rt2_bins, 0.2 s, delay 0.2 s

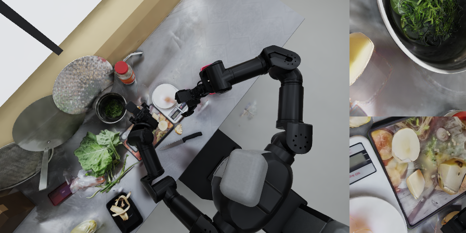R 447 -112 125, 26 46 -85, 87 -49 0, 88. L 635 55 49, 56 -1 -83, 0 -100 1, 80. Camera 341 45 1191, 8 -10 -99, -77 -63 0

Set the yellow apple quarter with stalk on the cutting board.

0 128 128 128 128 128 128 10 130 127 123 127 129 128 33
